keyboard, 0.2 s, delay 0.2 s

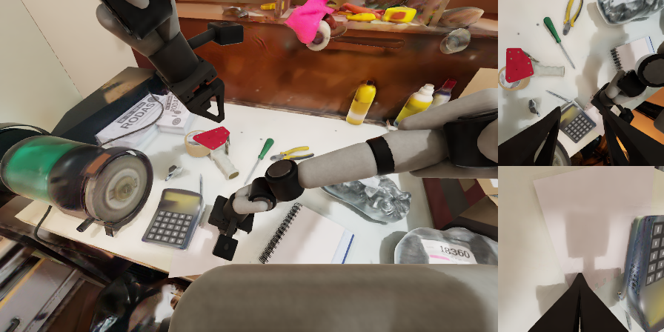R -73 504 254, -41 91 -3, -90 -39 19, 0. L -70 198 338, 34 91 25, 58 1 -82, 50. Base. Camera 517, 0 72 70, 100 0 0

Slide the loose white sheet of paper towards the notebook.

R> d13 w8 L> x1
